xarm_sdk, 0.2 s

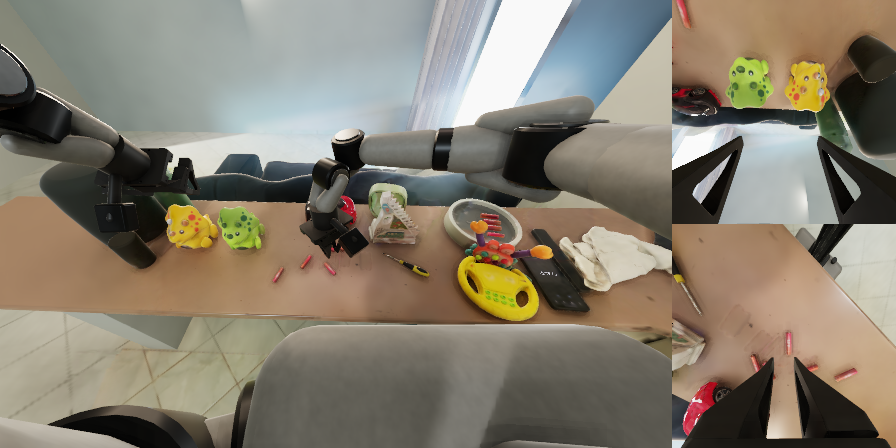R 368 69 76, -13 -12 -99, -62 79 -1, 24. L 408 387 228, 46 2 -89, -3 100 1, 90. Base. Camera 64 61 491, 69 -1 -73, 0 -100 0
right.set_servo_cartesian([368.2, 69.2, 75.8, -179.3, -9.9, -142.0])
right.set_gripper_position(223)
left.set_servo_cartesian([407.7, 386.8, 227.8, 179.7, 27.1, -178.5])
left.set_gripper_position(849)
base.move(0.0, 0.0, 0.0)

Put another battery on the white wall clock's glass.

right.set_servo_cartesian([368.7, 71.4, 74.5, -179.0, -9.6, -141.4])
right.set_gripper_position(238)
left.set_servo_cartesian([407.6, 386.7, 227.5, 179.7, 27.1, -178.5])
left.set_gripper_position(850)
